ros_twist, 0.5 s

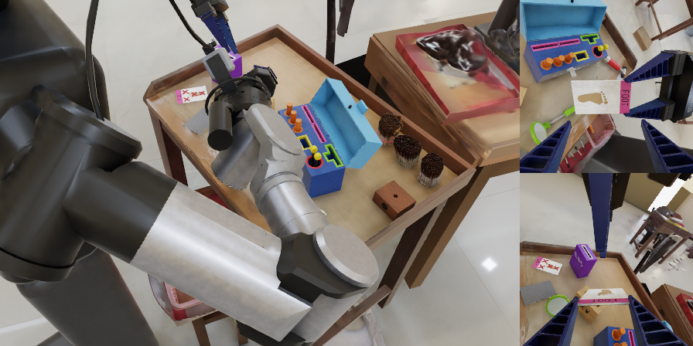R 400 44 257, 51 82 -27, 81 -36 46, 55. L 420 110 274, 2 -77 -63, -59 -52 62, 80. Camera -23 -537 853, 39 48 -79, 78 -63 0

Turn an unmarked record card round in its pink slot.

right_twist: {linear: {x: -0.001, y: -0.003, z: 0.002}, angular: {x: -0.04, y: -0.10, z: 0.03}}
right_gripper: {position: 0.015}
left_twist: {linear: {x: -0.002, y: -0.008, z: 0.007}, angular: {x: -0.03, y: 0.13, z: 0.05}}
left_gripper: {position: 0.040}
